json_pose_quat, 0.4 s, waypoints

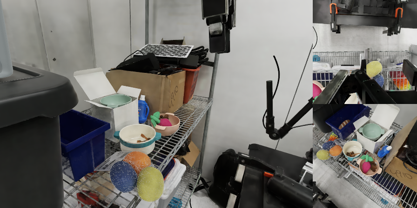R 426 28 353, -19 6 -98, -10 99 8, 60. Camera 347 328 365, 52 -77 -37, -82 -57 3
{"arm": {"position": [0.426, 0.028, 0.353], "rotation": [0.094, 0.051, -0.994, -0.033], "gripper": 0.060}}

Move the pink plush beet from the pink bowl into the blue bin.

{"arm": {"position": [0.540, -0.081, 0.273], "rotation": [0.018, 0.019, -0.999, 0.020]}}
